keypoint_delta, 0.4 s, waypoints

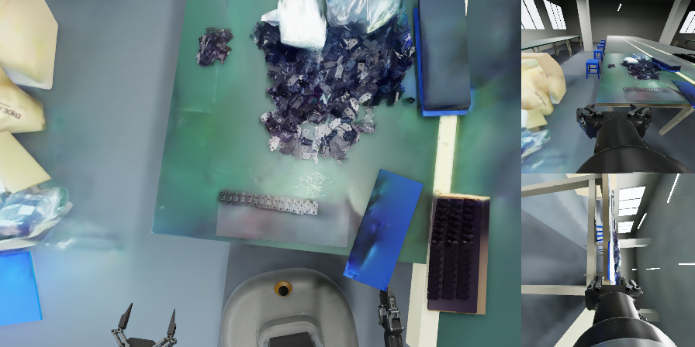R 354 1071 -264, -9 12 99, 4 -99 12, 45. L -263 906 -266, 12 56 82, 99 -3 -12, 103. Camera 1080, 0 100 6, 100 0 0

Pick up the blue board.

R499500533500503501500494501
